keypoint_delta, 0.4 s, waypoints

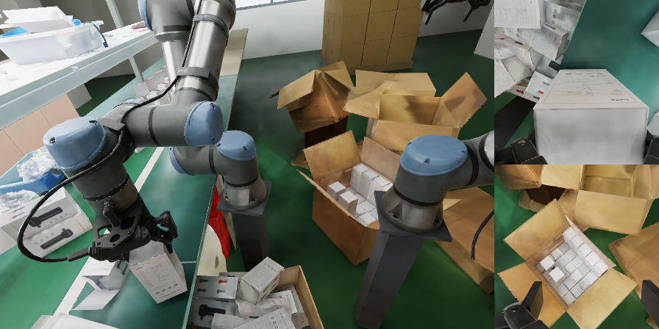R 560 151 809, 13 87 48, 96 2 -28, 87. L -267 446 303, 1 100 0, -93 1 -36, 74. Camera 1326, -8 59 80, 99 13 0

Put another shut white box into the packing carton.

R500500500496500501504500499 L503496492498499514490499510
